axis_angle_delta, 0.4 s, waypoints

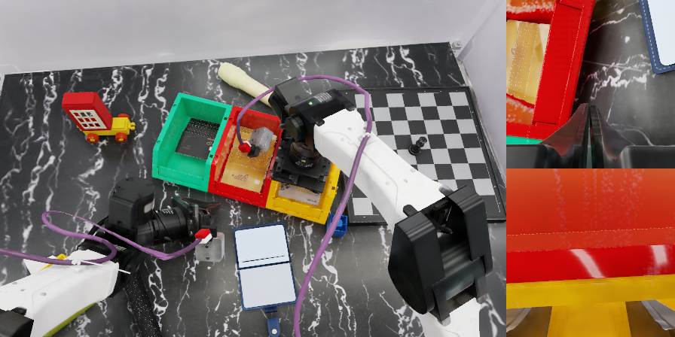R 423 -152 35, 6 0 -100, 93 -35 6, 53. L 369 52 43, 27 -86 -44, -78 7 -62, 0. Camera 133 -8 753, 40 -2 -91, -7 -100 -1

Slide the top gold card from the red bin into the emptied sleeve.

right position: 0.1 0.2 1.1; rotation: 0.05 -1.00 0.00 0.7; gripper: 6.8
left position: 0.7 -0.5 -0.2; rotation: 0.42 -0.06 -0.91 0.1
